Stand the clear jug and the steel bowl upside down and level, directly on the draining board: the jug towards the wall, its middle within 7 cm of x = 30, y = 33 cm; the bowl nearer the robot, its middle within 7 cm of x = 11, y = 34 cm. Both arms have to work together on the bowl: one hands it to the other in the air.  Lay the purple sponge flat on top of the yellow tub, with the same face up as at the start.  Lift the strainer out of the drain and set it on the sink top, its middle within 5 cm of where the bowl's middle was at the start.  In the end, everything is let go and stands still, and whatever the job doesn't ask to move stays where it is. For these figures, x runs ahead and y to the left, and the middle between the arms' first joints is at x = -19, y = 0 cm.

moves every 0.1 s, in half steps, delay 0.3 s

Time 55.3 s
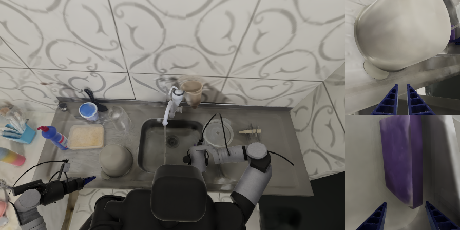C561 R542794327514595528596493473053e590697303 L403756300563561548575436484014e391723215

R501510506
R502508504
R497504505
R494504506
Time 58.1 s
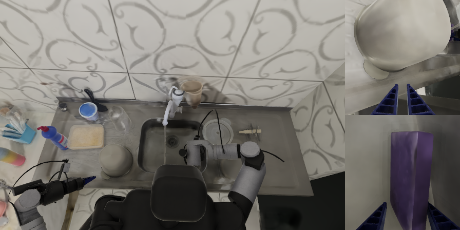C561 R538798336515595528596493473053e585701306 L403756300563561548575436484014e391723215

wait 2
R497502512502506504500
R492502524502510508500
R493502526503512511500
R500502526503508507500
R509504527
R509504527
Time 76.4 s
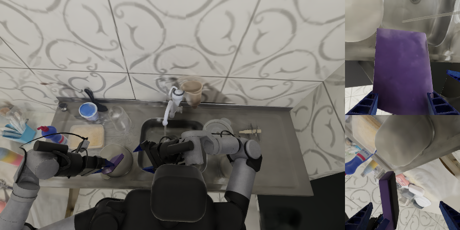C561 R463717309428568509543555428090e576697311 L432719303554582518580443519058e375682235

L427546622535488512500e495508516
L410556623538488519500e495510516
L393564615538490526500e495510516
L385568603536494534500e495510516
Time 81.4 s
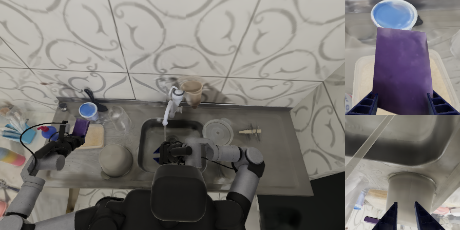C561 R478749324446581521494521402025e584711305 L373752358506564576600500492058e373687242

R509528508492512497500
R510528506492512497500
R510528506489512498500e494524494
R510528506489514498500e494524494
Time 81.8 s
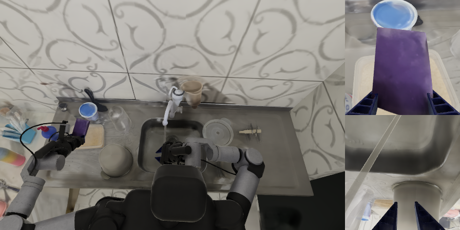C561 R481754326449583521485515402025e584713304 L373752358506564576600500492058e373687242

R509524508492514497500
R509524508492512497500
R509528508492512497500
R510528511492512497500
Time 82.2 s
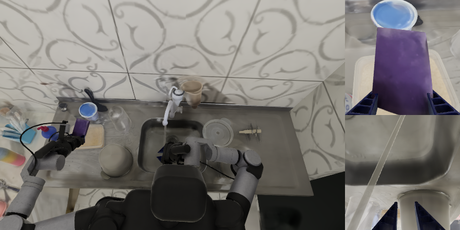C561 R483760328452586520476509403025e584716303 L373752358506564576600500492058e373687242

R511528509492512497500
R511526512492514497500
R507518504494508499500
R506518506496506500500
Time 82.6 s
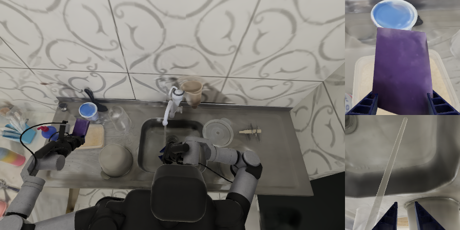C561 R486764330456587520468505405025e584718302 L373752358506564576600500492058e373687242

R508522510497510498500
R510524514495512497500
R509524512494512499500
R509524515494512499500e493520493
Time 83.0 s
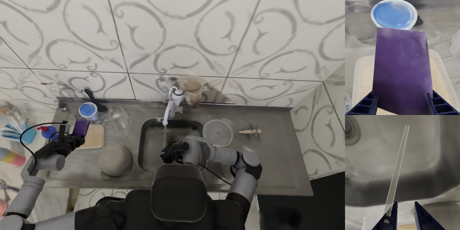C561 R488768332458589520461502408025e584719301 L373752358506564576600500492058e373687242

R509522512495510497500
R508520514497510498500
R508520517497512498500
R509522515497512498500
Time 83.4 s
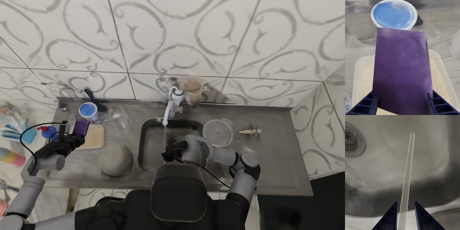C561 R490773336462590520454500411025e583721301 L373752358506564576600500492058e373687242

R509522515497510498500
R509524515497510498500
R510522518497512498500
R506518513497510498500
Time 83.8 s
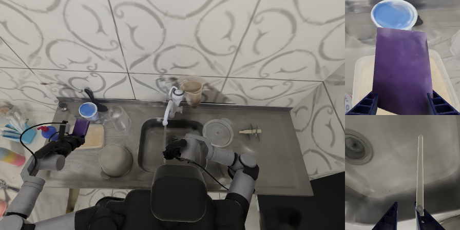C561 R492776340465591522447500415025e582723301 L373752358506564576600500492058e373687242

R506518513497508498500
R508520514497510498500
R510520518498512499500
R508522517498510499500
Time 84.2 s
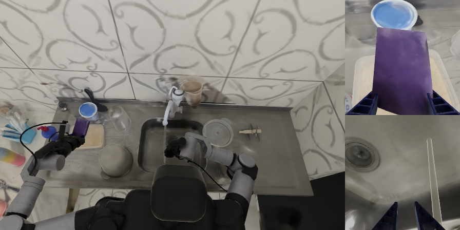C561 R494780343468592522441499419025e581724301 L373752358506564576600500492058e373687242

R508522517497510498500
R508522517497510498500
R509518515498510496500
R508518514498510496500
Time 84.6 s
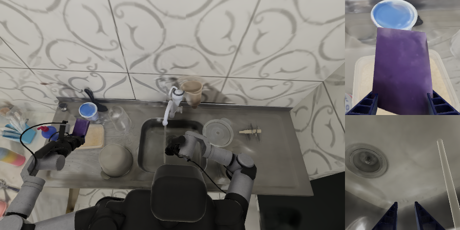C561 R496783347471593523435499424025e580725301 L373752358506564576600500492058e373687242

R507518516497510498500e485516498
R509520520497510498500e486516496
R510522518498512499500
R510520518499512497500
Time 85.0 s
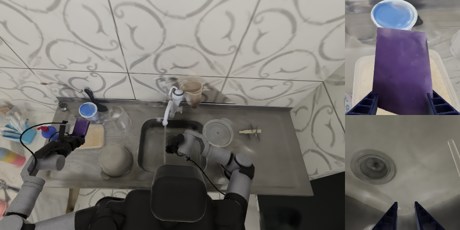C561 R498787351475594524430499429025e578726301 L373752358506564576600500492058e373687242

R508520514497510498500
R506518513497508498500
R504510509
R502508508500504500500
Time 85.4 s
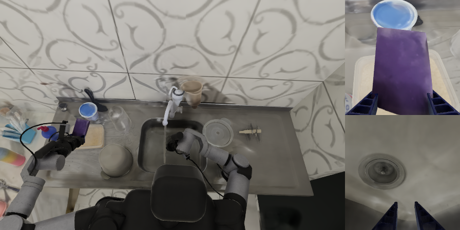C561 R501791355478595524424499435025e575728301 L373752358506564576600500492058e373687242

R503510511498506499500
R503512511498506499500
R504512509498506499500
R502512508498506499500
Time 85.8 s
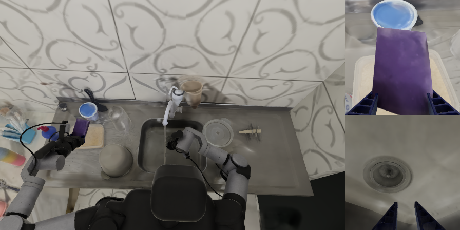C561 R502793357480595524421499438025e574728301 L373752358506564576600500492058e373687242

R500510507
R500508507500504500500
R501508506
R500506504498504499500
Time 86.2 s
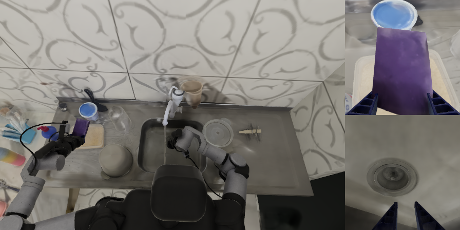C561 R503795359482596523419499442025e572729302 L373752358506564576600500492058e373687242

R501508506
R501506506501504498500
R502508504
R499508502498502499500
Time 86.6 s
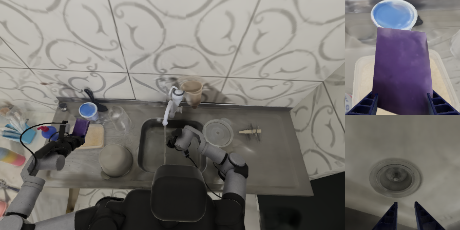C561 R504796361483596523417499444025e571729302 L373752358506564576600500492058e373687242

R500508504498504499500
R500508504
R501508506498504499500
R501508506
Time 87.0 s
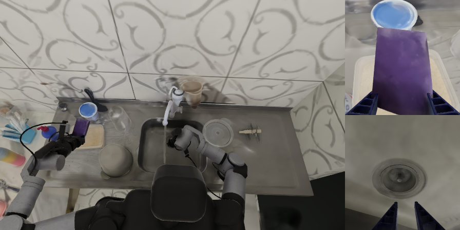C561 R505798362485596524416500446025e571729302 L373752358506564576600500492058e373687242

R499504502
hold
R497500498
R497500498
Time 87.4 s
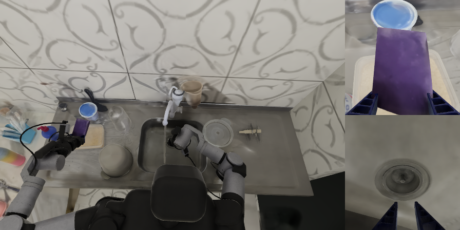C561 R505799363486596523415500448025e569729303 L373752358506564576600500492058e373687242

R497500498
R497500498
hold
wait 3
R499512502 L500512500
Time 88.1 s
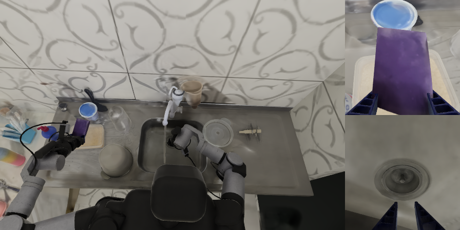C561 R505799363486596523415500448025e569729303 L373752358506564576600500492058e373687242

R499522506 L500524500
R505530508 L499534497
R505530508 L497532498
R503528507 L497530498
R503526507 L497530498
R505526508 L497530498
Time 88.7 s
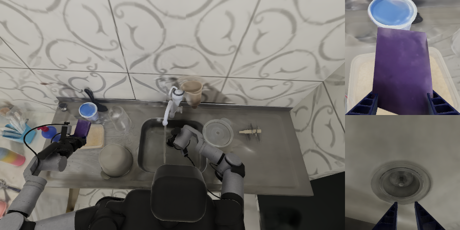C561 R504803364485596523415500448025e568730302 L374756358507564577600500492058e373687244

R505528508 L497532498
R505530508 L497532498
R505528508 L497530498
R504524505 L497524498
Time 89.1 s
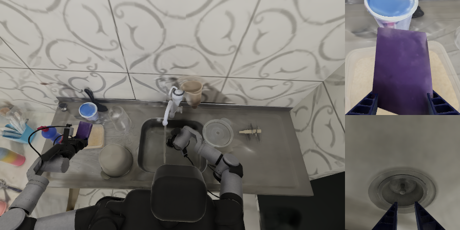C561 R504808366485596523415500448025e566732302 L374762358507564577600500492058e372686246

R504520505 L497520498
R503512502 L497512498
R503504502 L496506500
R503502502500500500476 L497502501500500500534
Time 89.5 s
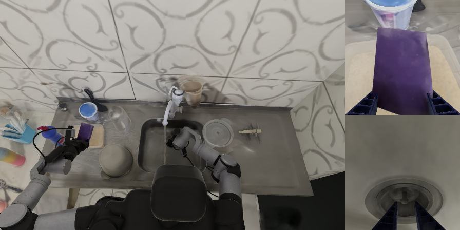C561 R504813367485596523415500448025e563733301 L374767358507564577600500492058e372686248

R503502502500500500476 L498500499500500500534
R504500500500502500489 L497500498500500500522
R504500500501502498491 L497502498500500500505
R504500500501500498491 L497502498
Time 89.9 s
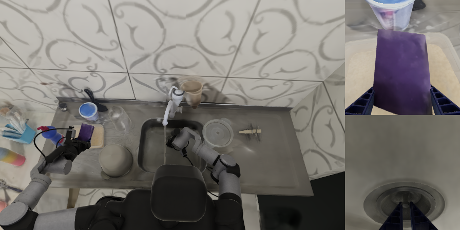C561 R504814367485596523415500447011e563733301 L374768358507564577600500491078e372686249

R502500501500500500491
hold
R502476501 L498466485
R502452501 L497430470
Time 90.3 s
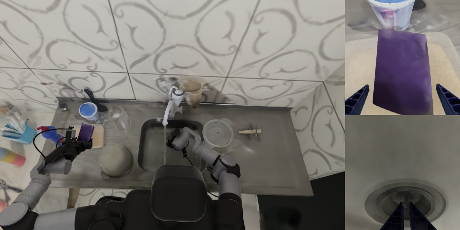C561 R504814367486596524415500448010e563733301 L373768358507564577600500491091e372687248

R496438502 L499410467
R493436503e507490504 L501410468
R495460504e502500501 L502448482
R493486503 L502482497
